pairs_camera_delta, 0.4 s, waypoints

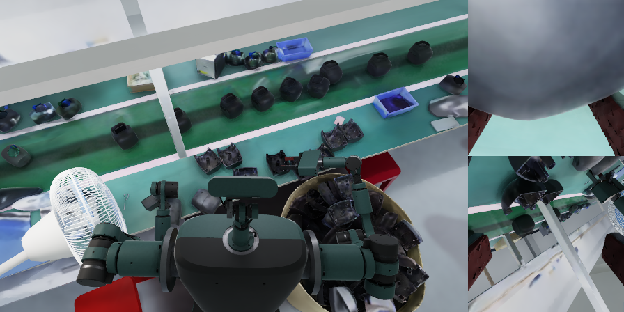R 229 31 1243, -91 2 42, -36 47 -80, 70. L -333 214 1331, -11 33 94, -79 54 -28, 54. Camera 1305, 0 -46 -89

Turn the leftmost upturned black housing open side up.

R: position x=+0 y=+0 z=+0 grip=-1 | L: position x=-2 y=-9 z=-14 rotation rx=-0.1 ry=+0.0 rz=+0.0 grip=-1
